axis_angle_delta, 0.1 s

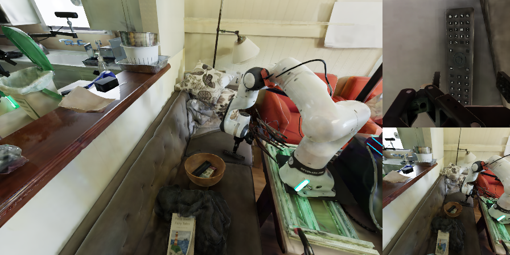R 214 -407 78, -1 0 -100, 26 97 0, 72. Camera 397 518 980, 16 -77 -62, -98 -21 1

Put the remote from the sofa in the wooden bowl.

position: 0.5 -0.4 -3.8; rotation: 0.08 -0.58 0.81 0.8; gripper: 7.2
